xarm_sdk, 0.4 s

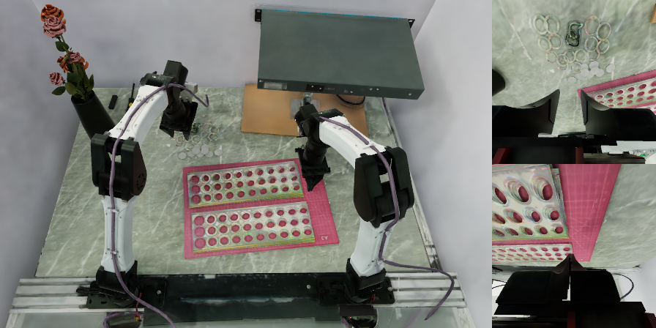R 291 -207 67, -5 0 -100, 7 -100 0, 0. L 463 190 95, 29 -7 -96, -24 -97 0, 45. Camera -170 6 949, 52 -2 -85, -2 -100 1
right.set_servo_cartesian([290.6, -206.9, 66.6, -179.9, 3.0, 3.8])
right.set_gripper_position(0)
left.set_servo_cartesian([463.2, 190.2, 95.2, -179.9, -17.1, -13.9])
left.set_gripper_position(442)

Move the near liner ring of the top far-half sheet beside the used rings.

right.set_servo_cartesian([285.8, -239.1, 85.4, -180.5, 1.0, 5.5])
left.set_servo_cartesian([463.9, 190.2, 92.7, -180.2, -16.9, -13.9])
left.set_gripper_position(449)
